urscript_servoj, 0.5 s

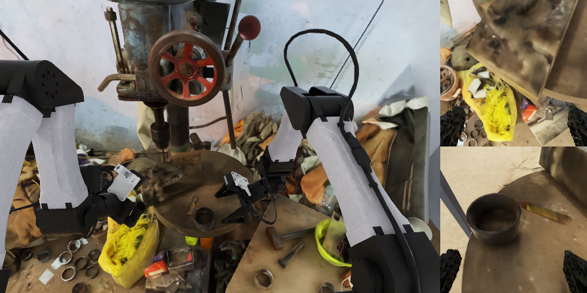R joints 0 166 89 -26 -62 -104, 353 -89 28, -11 88 -46, 99 11 -2, 94. L joints -3 151 37 71 17 32, 377 171 62, 69 -34 -64, -57 -80 -20, 94. Camera -80 -4 623, 77 -12 -63, -11 -99 6
servoj([0.0018, 2.9049, 1.5531, -0.4509, -1.0897, -1.8190]) # right
rq_move(0) # right
servoj([-0.0446, 2.6354, 0.6519, 1.2391, 0.3002, 0.5525]) # left
rq_move(0) # left

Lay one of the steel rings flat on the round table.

servoj([0.0364, 2.9168, 1.5648, -0.4392, -1.0868, -1.8150]) # right
servoj([-0.0608, 2.7272, 0.7146, 1.3795, 0.3188, 0.5036]) # left
